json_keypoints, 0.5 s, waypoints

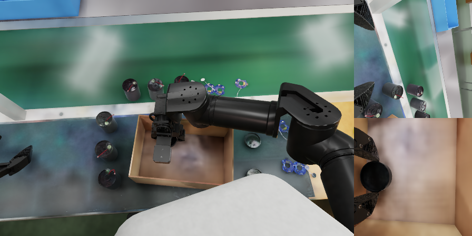R 404 41 32, 0 0 -100, 15 99 0, 59. L 371 463 218, 75 -26 -60, -35 -94 -2, 92. Camera 148 28 861, 38 -2 -93, -7 -100 0
{"right": {"points": [403.6, 41.6, 151.7, 397.7, 2.5, 31.8, 409.6, 80.4, 31.7]}, "left": {"points": [280.3, 494.4, 290.9, 351.1, 410.0, 217.2, 390.1, 515.4, 219.6]}}

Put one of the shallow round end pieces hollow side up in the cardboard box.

{"right": {"points": [403.4, 41.7, 142.3, 397.7, 6.1, 22.4, 408.6, 77.1, 22.2]}}
